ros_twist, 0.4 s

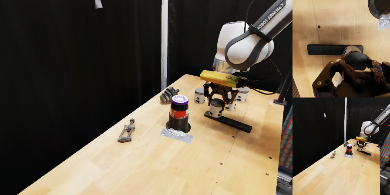R 566 -100 58, 1 1 -100, 100 -5 1, 58. Camera 412 612 475, 53 -69 -48, -80 -60 -3

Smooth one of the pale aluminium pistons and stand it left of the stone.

twist: {linear: {x: -0.070, y: 0.010, z: 0.001}, angular: {x: 0.01, y: 0.06, z: -0.01}}
gripper: {position: 0.017}
